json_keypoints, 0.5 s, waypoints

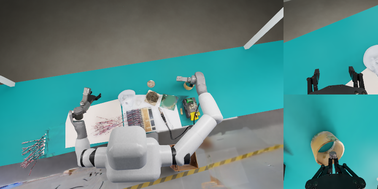R 579 -493 96, 34 -16 -93, 92 -16 37, 5. L 469 337 170, 79 -21 -58, -26 -96 -1, 72. Camera 55 -49 1254, 34 0 -94, -3 -100 -1
{"right": {"points": [538.1, -474.2, 206.9, 567.9, -491.0, 91.2, 590.6, -494.9, 100.2]}, "left": {"points": [374.6, 362.3, 238.9, 457.3, 292.7, 169.2, 481.7, 381.9, 170.5]}}

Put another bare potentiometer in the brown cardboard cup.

{"right": {"points": [551.9, -479.3, 174.2, 583.8, -496.4, 59.4, 602.1, -499.5, 66.7]}}
